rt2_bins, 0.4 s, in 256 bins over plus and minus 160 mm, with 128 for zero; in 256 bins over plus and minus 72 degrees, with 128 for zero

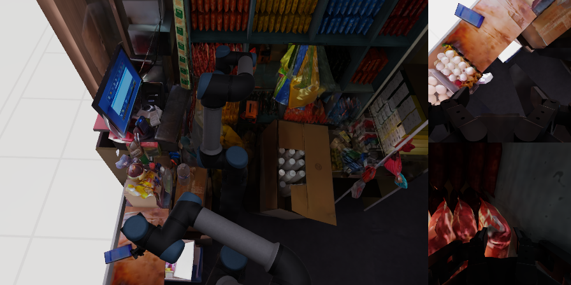R 19 -941 612, -37 -91 -21, -92 33 21, 36. L 337 237 658, 2 -1 -100, -65 -76 -1, 85. Camera 77 434 1805, 3 -51 -86, -100 -7 0

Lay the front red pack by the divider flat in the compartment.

0 128 128 127 128 128 128 148 128 128 128 128 128 128 0
